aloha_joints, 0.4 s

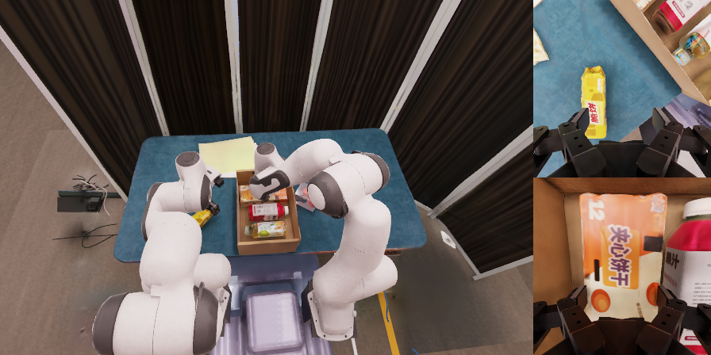R joints 14 20 16 -132 -11 150 79, 450 23 61, 0 0 -100, -100 -10 0, 77. L joints 9 -43 -10 -170 -9 127 -1, 291 253 206, 0 -1 -100, -60 -80 0, 76. Camera -196 33 1198, 54 -1 -84, 1 -100 2
[0.163, -0.747, -0.176, -2.966, -0.154, 2.223, -0.016, 0.89, 0.246, 0.352, 0.286, -2.301, -0.197, 2.625, 1.376, 0.91]

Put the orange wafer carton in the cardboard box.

[0.163, -0.747, -0.176, -2.966, -0.154, 2.223, -0.016, 0.89, 0.253, 0.355, 0.277, -2.297, -0.205, 2.628, 1.382, 0.44]
